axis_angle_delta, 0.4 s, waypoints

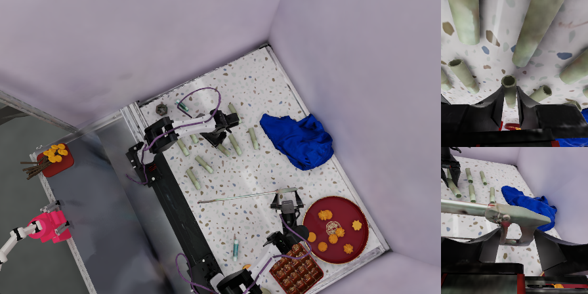R 460 -146 174, 48 87 -14, 86 -42 30, 70. L 336 197 36, -18 -4 -98, 95 27 -18, 25. Camera 219 -13 1434, 9 13 -99, 84 -54 0

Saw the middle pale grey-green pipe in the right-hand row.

right position: 0.0 0.0 0.0; gripper: 3.0
left position: -1.2 -0.4 -1.5; rotation: -0.63 0.63 0.46 2.2; gripper: 0.0
